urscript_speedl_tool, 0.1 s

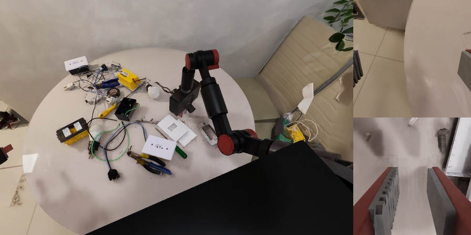R 29 628 467, -5 100 5, -66 0 -75, 19. L -602 527 227, -27 65 71, 93 -1 37, 70. Base. Head -22 55. Camera 658, 0 82 57, 100 0 0

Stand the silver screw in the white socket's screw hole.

speedl(in_tool([-0.002, 0.001, 0.018, 0.00, 0.00, 0.00]), a=5) # right
rq_move(190) # right
speedl(in_tool([0.000, 0.000, 0.000, 0.00, 0.00, 0.00]), a=5) # left
rq_move(0) # left
set_base([0.000, 0.000, 0.00])
set_head([0.00, 0.00])
